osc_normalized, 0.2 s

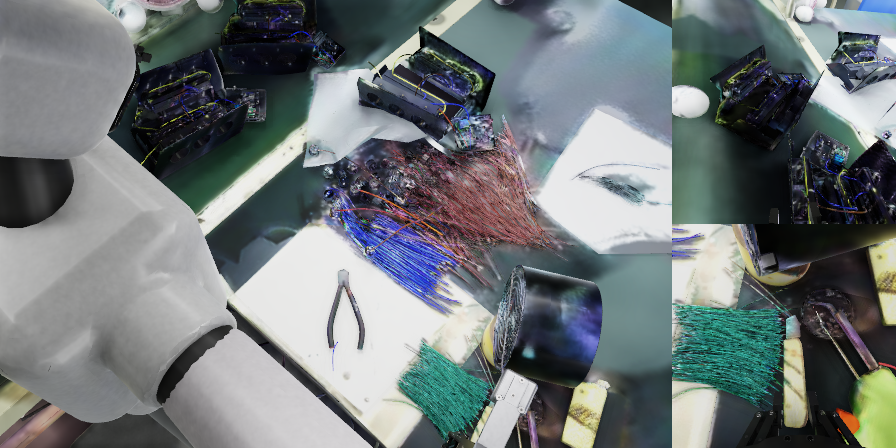R 221 -421 46, 48 8 -87, 16 -99 0, 23. L 343 463 145, 70 -33 -63, -26 -94 21, 30. Camera -32 -374 973, 37 33 -87, 67 -74 0

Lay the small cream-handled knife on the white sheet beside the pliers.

[0.001, 0.001, 0.001, 0.000, 0.000, 0.000, 1.00, 0.000, 0.000, 0.000, 0.000, 0.000, 0.000, 0.15]
